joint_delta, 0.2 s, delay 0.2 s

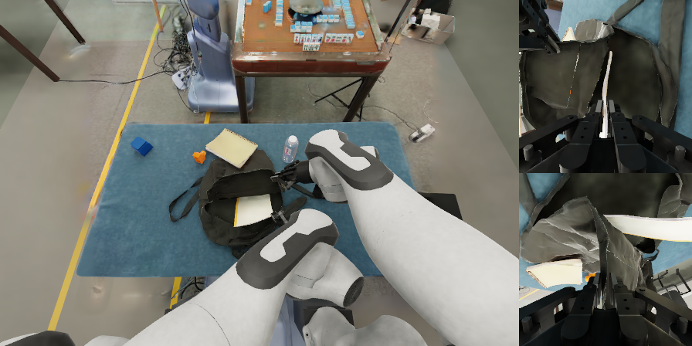R joints 48 4 -43 -138 71 128 32, 500 -71 203, 13 73 -67, -85 44 30, 10. L joints -15 3 -44 -139 58 119 -88, 359 -65 191, 59 41 -69, -57 -39 -72, 6. Camera 225 -18 890, 39 1 -92, 0 -100 -1

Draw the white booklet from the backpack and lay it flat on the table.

R500500500500500500500490 L496293594439179564748495
